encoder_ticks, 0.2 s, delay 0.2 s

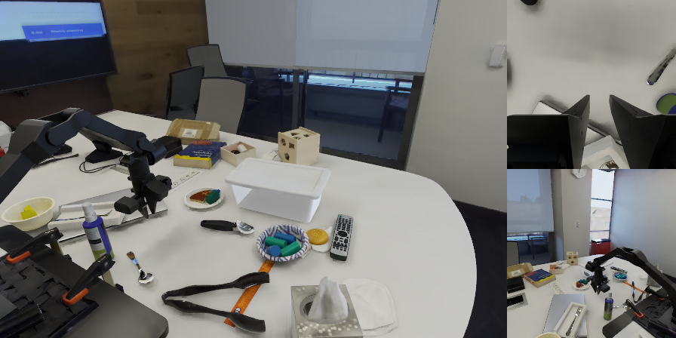R joints 8 152 114 -52 0 95, 481 71 81, 1 0 -100, -100 -6 -1, 24. Camera -40 -629 620, 77 46 -44, 50 -87 -4
2143,3774,3348,1458,2051,3126,24

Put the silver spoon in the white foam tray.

2113,3751,3287,1495,2050,3139,25
